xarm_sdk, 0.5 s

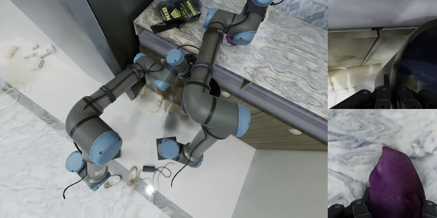R 641 -764 892, 44 -33 -84, -60 -80 0, 56. L 429 -469 721, 10 -47 -88, -71 -65 26, 8. Camera 26 -224 1426, 29 -6 -95, -12 -99 3
right.set_servo_cartesian([641.5, -763.7, 891.9, -179.8, -33.0, -37.2])
right.set_gripper_position(547)
left.set_servo_cartesian([429.4, -469.4, 721.4, 163.4, -23.4, -40.6])
left.set_gripper_position(78)

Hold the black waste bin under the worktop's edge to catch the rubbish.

right.set_servo_cartesian([675.1, -758.9, 889.6, -179.5, -33.4, -37.3])
right.set_gripper_position(181)
left.set_servo_cartesian([447.0, -448.1, 721.5, 163.3, -23.5, -40.6])
left.set_gripper_position(0)
